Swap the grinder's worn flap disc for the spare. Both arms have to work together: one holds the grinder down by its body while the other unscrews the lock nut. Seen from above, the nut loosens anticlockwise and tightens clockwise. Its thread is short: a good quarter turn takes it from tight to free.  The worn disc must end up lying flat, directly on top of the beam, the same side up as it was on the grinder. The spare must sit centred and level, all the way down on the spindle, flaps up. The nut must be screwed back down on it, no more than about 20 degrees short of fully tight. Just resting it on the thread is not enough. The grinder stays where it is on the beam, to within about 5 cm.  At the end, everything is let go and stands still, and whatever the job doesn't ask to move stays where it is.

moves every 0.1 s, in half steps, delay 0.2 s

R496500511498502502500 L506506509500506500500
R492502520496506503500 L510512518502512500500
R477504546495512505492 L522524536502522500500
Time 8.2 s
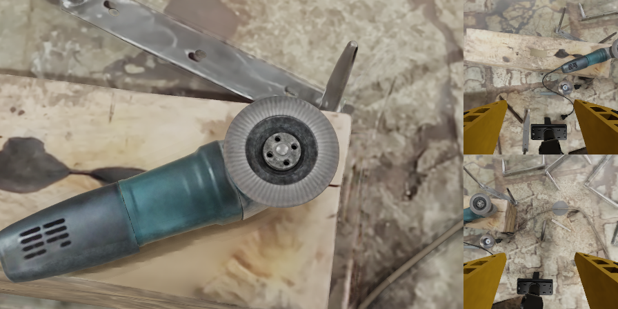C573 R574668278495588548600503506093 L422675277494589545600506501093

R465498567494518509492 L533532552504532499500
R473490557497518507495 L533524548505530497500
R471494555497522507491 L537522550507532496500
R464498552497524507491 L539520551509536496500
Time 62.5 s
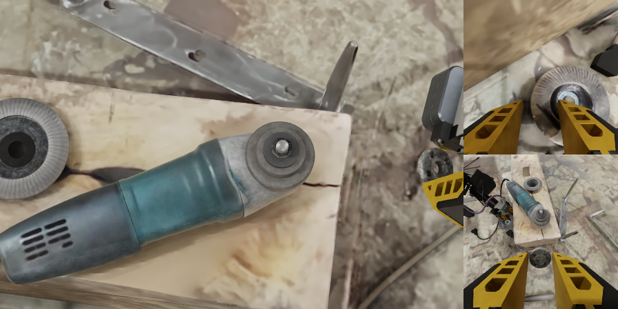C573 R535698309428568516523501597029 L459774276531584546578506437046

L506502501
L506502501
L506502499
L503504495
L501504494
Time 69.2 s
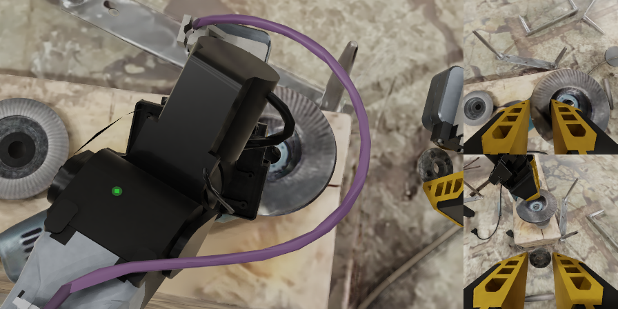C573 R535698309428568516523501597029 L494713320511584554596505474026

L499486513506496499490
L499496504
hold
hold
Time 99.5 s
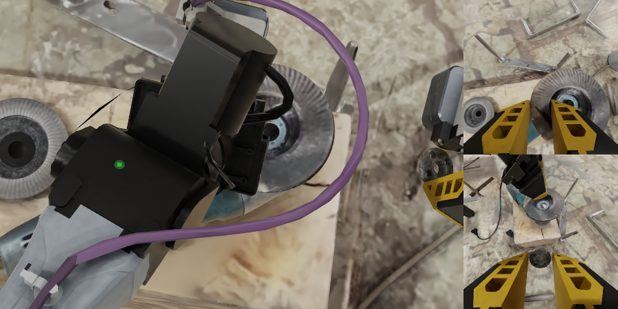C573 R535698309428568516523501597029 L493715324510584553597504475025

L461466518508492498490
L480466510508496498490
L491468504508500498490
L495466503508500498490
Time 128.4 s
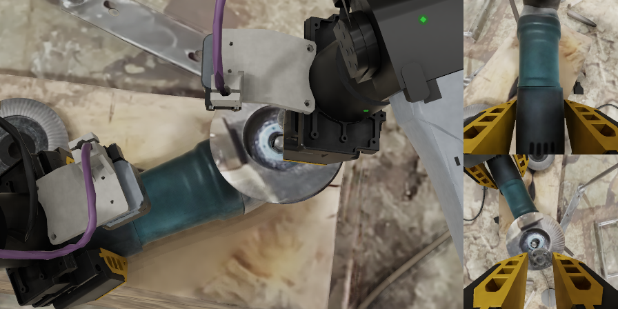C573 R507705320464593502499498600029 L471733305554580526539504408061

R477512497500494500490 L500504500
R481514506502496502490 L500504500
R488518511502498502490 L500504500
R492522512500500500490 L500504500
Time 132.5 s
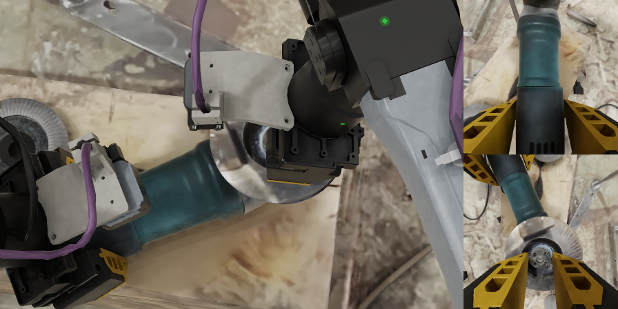C573 R504712318465594495497504600029 L471733305554580526539504408061

R501506504500544498490
R501506504500550498490
R501508504499554496490
R503508504501556494490
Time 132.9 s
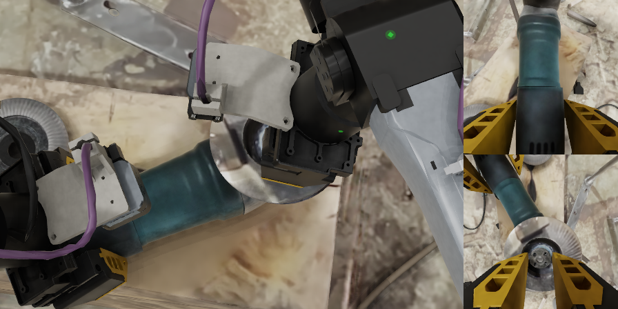C573 R504712319463593501512504599029 L471733305554580526539504408061

R501508504501556494490
R501508504501558494490
R501508504501558494490
R502508502499558494490
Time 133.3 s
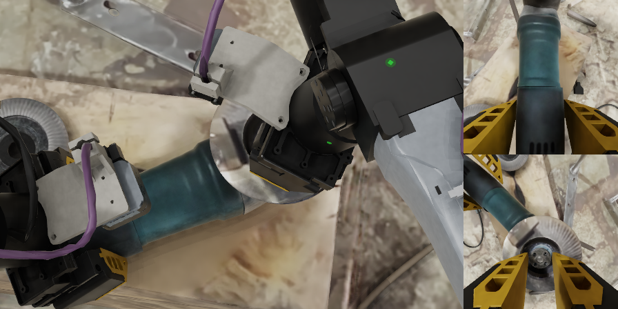C573 R505712319464593510537504593029 L471733305554580526539504408061

R504508499499558494490
R504508499499558494490
R504506499501558494490
R504506499501558494490
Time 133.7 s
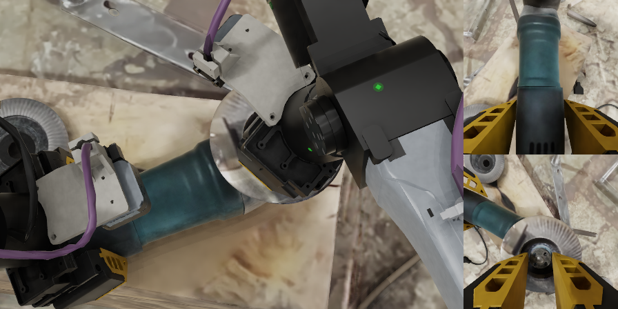C573 R505713320469593518561505579029 L471733305554580526539504408061

R504506499501558496490
R504506499501560496490
R504506499501562496490
R502506498501566496490
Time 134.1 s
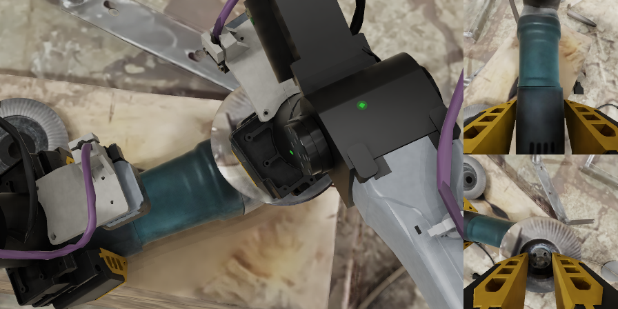C573 R506713321476594525580505560029 L471733305554580526539504408061

R504504499501566496490
R504506499501564496490
R504504499501562496490
R504504499501560494490
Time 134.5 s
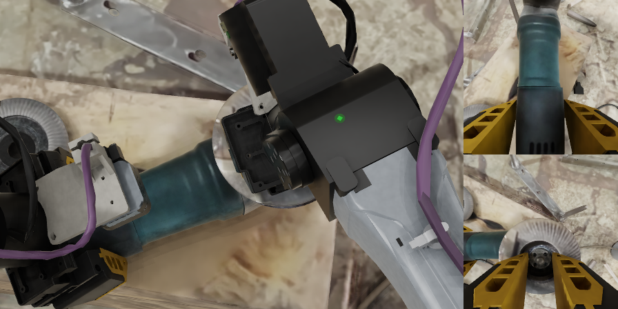C573 R507713321484594530593504537029 L471733305554580526539504408061

R504504499501560494490
R502504498501560494490
R504504497501562494490
R502504498503564493490
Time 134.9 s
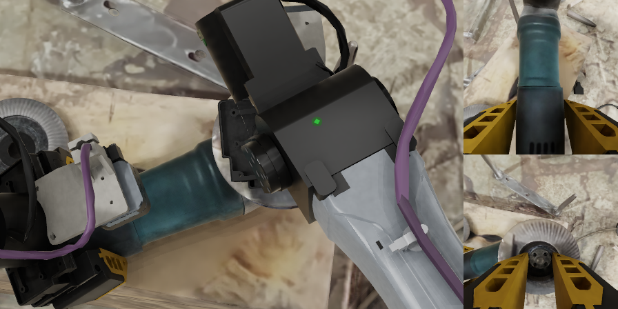C573 R508713321494594533600504508029 L471733305554580526539504408061

R502504498503564493490
R502504498503564493490
R502504498505566493490
R501504496507560492490
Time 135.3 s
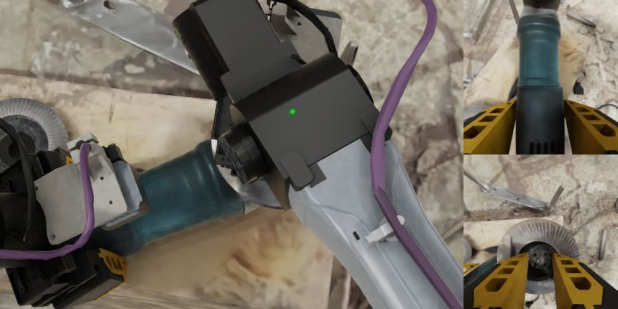C573 R509713321501595532599504485029 L471733305555580526539504408061

R501504496506556491490
R501504496506542491490 L496502501
R499504496506530491490 L496502501
R501504496506522491490 L496502501
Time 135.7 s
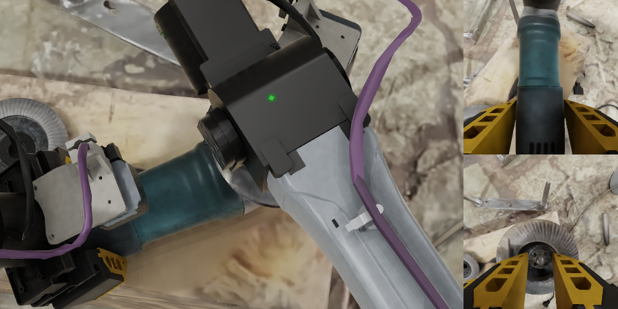C573 R509713321508595529593503463029 L471733305555579526539503408061

R498504498509522492490 L496502501
R498504498509522492490 L496502501
R498504500509522492490 L496502501
R498504500509522492490 L496502501
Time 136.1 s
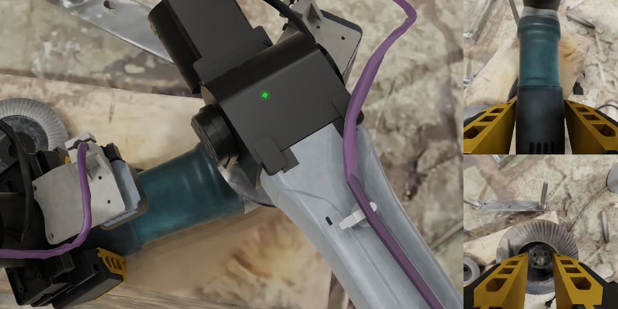C573 R509713321510595529592502461029 L471733305555579526539503408061

R498504500509520494490 L496502501
R500502500504510497506 L496502501
R500500500500500500500 L496502501
R500500500500500500514 L496502501
R500498500 L496502501
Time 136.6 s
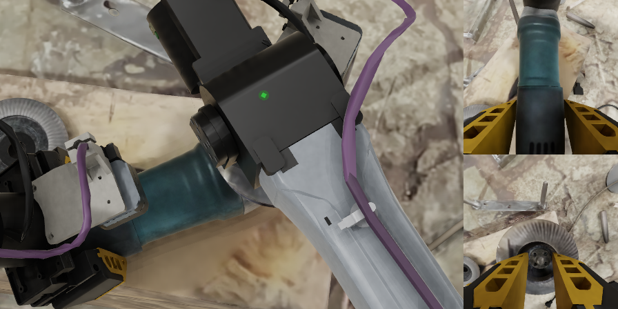C573 R509713321510595529592502461029 L471733305555579526539503408061

R500494500 L496502501
R498498498502500498492 L496502501
R498492498502500500493 L496502501
R498488500504500501500 L496502501
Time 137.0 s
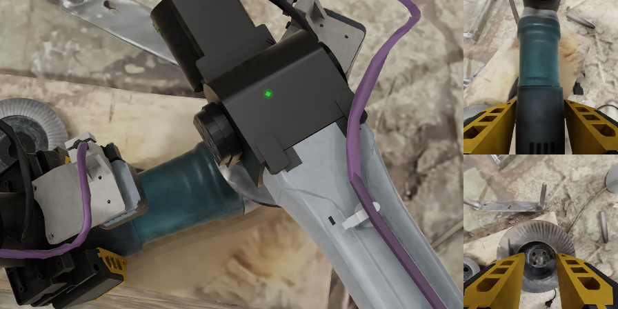C573 R510712321510595529592503461038 L471733305555579526539503408061

R502480502508500498500 L498502500500500502520
R504472501508500500500 L500500500500500500520
R504458501510500500500 L500500500500500500518
R504446501515500503500 L501496494
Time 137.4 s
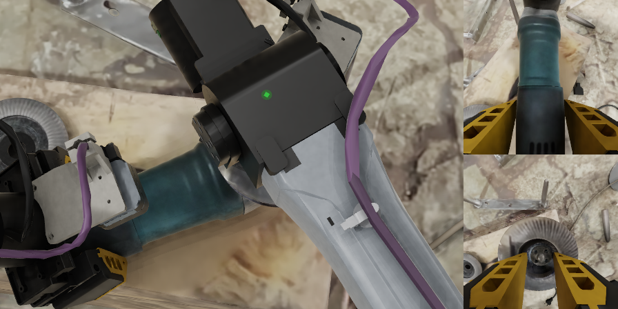C573 R509713320508596528592504461033 L471733306555579527539504408071

R503420495519498504500 L502472491504500497505
R501396487526496505500 L502450491507502496505
R500384463529490500513 L498424492515502495509
R504382440531482493513 L497396496522502496507
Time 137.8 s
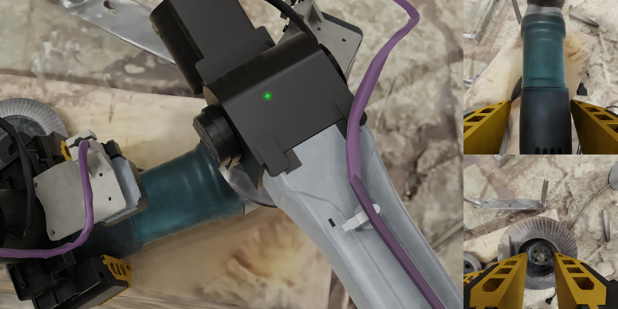C573 R509711320507595529592504462033 L471734306555579528539505408084

R507398447529484492507 L497396495522502496500
R514412458531484490510 L484396493517502494500
R520428469530484488510 L474404491509502496500
R528442468527486484506 L465406491507502496500
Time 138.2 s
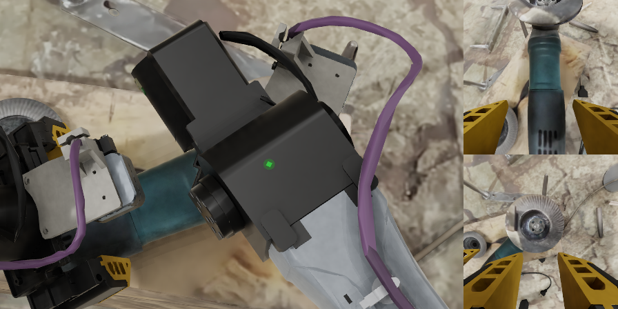C573 R507702309505594533595506469047 L471726307556576534539512409090

R523438475528486488500 L471406490509504496500
R519434486529488492506 L478412482507508494500
R521438494527492492505 L485420479505508495500
R522442497525494493500 L487426478503508493500
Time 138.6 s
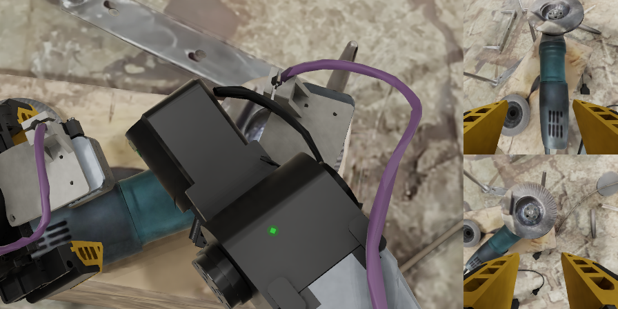C573 R508700301507593537597503476058 L465718309554575538541516410090

R520448500523494493500 L491430477503508493500
R520448500523494493500 L493432477505508493500
R520446500523494493500 L496432478505508493500
R520446498523494493500 L496432478504508491500
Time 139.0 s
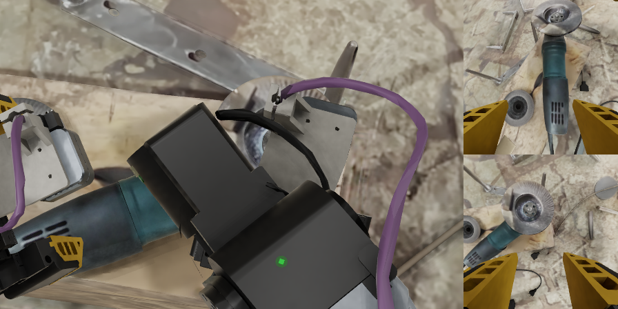C573 R509700299507592539598502478060 L462715310553576538541516410090

R520446498523494493500 L496430480504508491500
R519448502521496494500 L498434480504506491500
R518448507522498496500 L504442479504506491500
R516448509522498496500 L507448476505508493500
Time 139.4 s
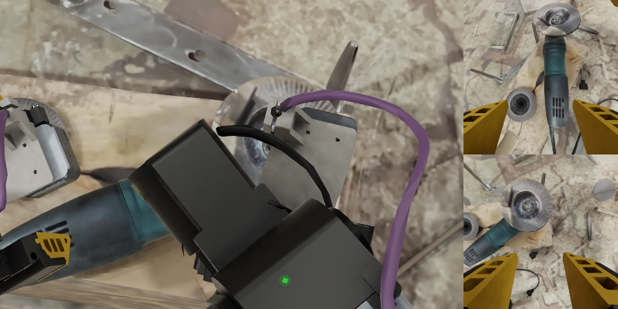C573 R509699298507591540598501480060 L460713310554576538541516410090

R516448509522498496500 L508446478505508493500
R518448508520498496500 L508446478505506493500
R516454507518498496500 L508446480507506492500
R511470506514500497500 L507452482507504492500
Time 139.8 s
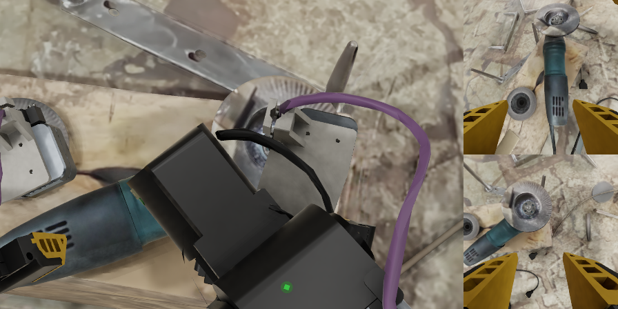C573 R509696298508590544598501481060 L460712309554576537540515410090

R507488505507500496500 L504468489503504493500
R503504504 L503490493
R500508502 L501506496
R498506500 L500512498
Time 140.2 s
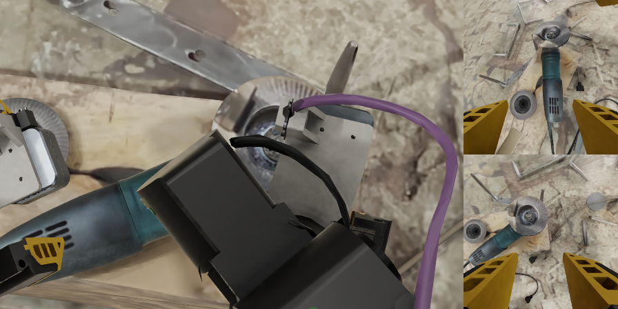C573 R511692298508587549598501481060 L461705307557572539539518410090

R498506500 L500512500
R498506500 L498510502
R498506500 L498510502
R498506500 L498510502
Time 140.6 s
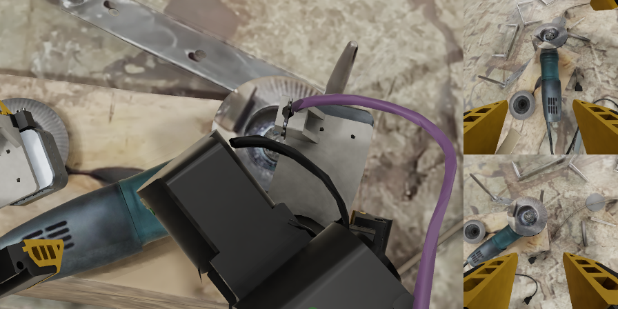C573 R511692298509586550598501482060 L461704307558572538539517409090

R498506500 L498510502
R498506500 L498510502
R498506500 L498510502
R498504500 L500508502
R498506500 L500506500
R498504500
R498504500
R498504500
R498504500
R498504500
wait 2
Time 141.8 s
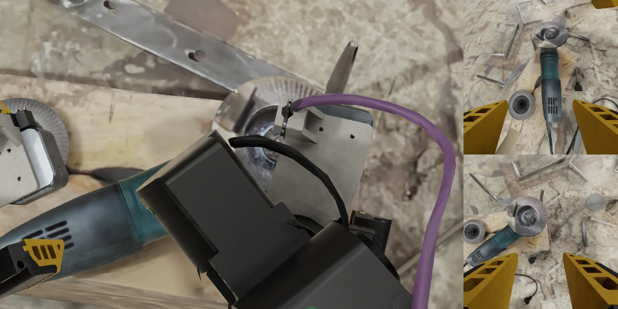C573 R511692298509587549598500482060 L461705307558572537539516409090

hold
hold
hold
hold
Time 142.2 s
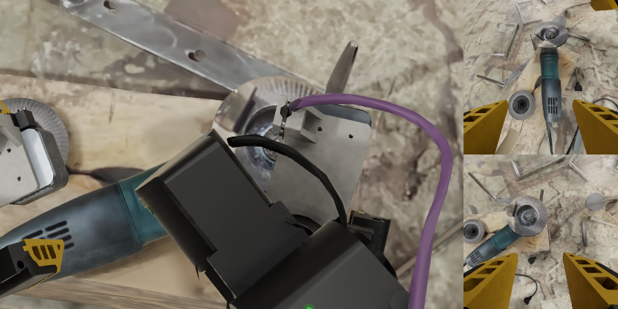C573 R511692298509587549598500482060 L461705307558572537539516409090

hold
hold
hold
hold
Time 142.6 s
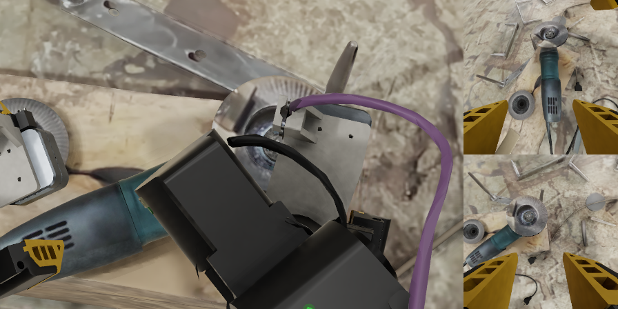C573 R511692298509587549598500482060 L461705307558572537539516409090

hold
hold
hold
hold
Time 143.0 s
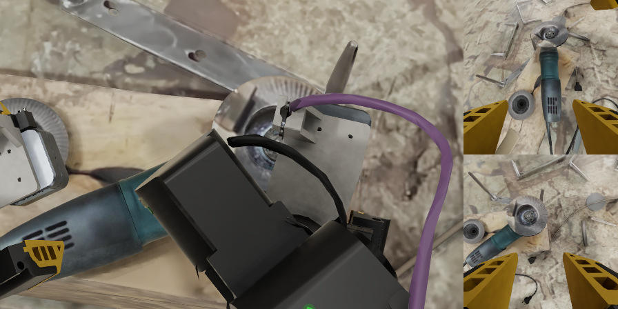C573 R511692298509587549598500482060 L461705307558572537539516409090

done
